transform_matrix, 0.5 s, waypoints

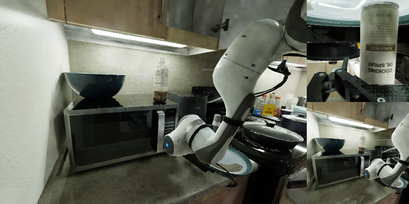R 536 -126 85, 9 -97 -21, 99 10 -2, 83. Camera 169 468 413, 85 -48 -21, -48 -88 5
matrix: -0.042 0.995 0.091 0.536 0.209 0.098 -0.973 -0.126 -0.977 -0.022 -0.212 0.085; gripper: 0.083

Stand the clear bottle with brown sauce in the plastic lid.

matrix: -0.077 0.970 0.232 0.526 0.222 0.244 -0.944 -0.037 -0.972 -0.021 -0.234 0.148; gripper: 0.088
